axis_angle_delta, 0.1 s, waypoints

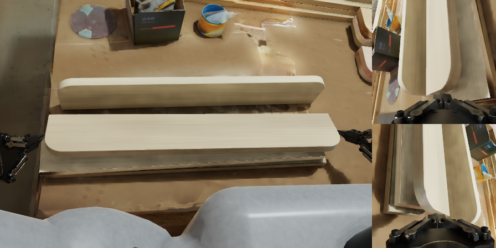R 318 -264 78, 64 49 -59, 68 0 73, 0. L 307 364 79, 68 -45 -58, -65 -1 -76, 0. Camera -15 205 741, 46 -16 -87, -7 -99 15

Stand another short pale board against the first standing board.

right position: 2.3 0.7 1.0; rotation: 0.02 0.99 0.13 15.0
left position: 2.1 -1.8 1.1; rotation: -0.12 0.99 -0.03 16.2
